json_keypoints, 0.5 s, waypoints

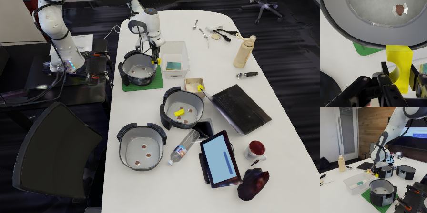R 548 -48 188, 6 -5 -100, 36 93 -3, 30. Camera 443 -1034 1120, 7 55 -83, 99 -13 0
{"arm": {"points": [541.2, -41.1, 308.0, 539.2, -70.8, 189.1, 557.2, -24.2, 187.6]}}

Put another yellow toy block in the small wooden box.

{"arm": {"points": [706.8, -162.5, 301.8, 723.5, -190.4, 185.8, 726.3, -170.5, 183.2]}}
